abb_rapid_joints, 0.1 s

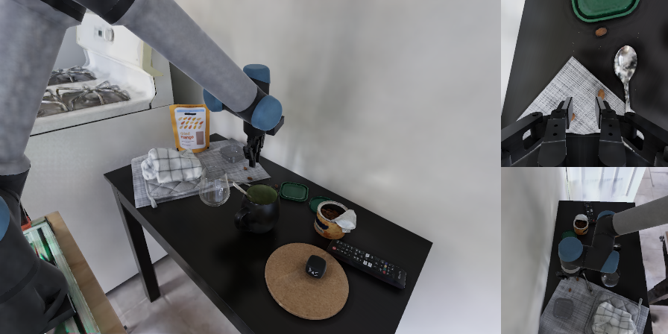R joints -187 -58 99 -134 -89 61, 649 56 70, 5 1 -100, -93 -36 -5, 28. Camera 109 -445 515, 61 58 -54, 71 -70 5
MoveAbsJ [-187.3,-57.7,98.6,-133.6,-89.2,61.3], vmax, fine, tool0;
g_MoveTo 27.9;

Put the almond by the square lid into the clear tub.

MoveAbsJ [-192.7,-56.1,95.8,-130.5,-89.6,47.0], vmax, fine, tool0;
g_MoveTo 27.6;
